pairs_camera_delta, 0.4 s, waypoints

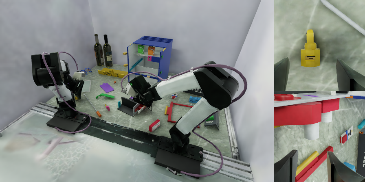R 69 46 845, -2 3 100, 39 -92 3, 31. L -405 32 990, 16 50 85, 94 18 -28, 54. Camera 627, 0 -82 -58

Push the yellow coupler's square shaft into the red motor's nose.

R: position x=+0 y=+0 z=+0 rotation rx=+0.0 ry=+0.0 rz=-0.1 grip=-1 | L: position x=-1 y=+4 z=+9 rotation rx=-0.3 ry=-1.6 rz=+0.3 grip=+1
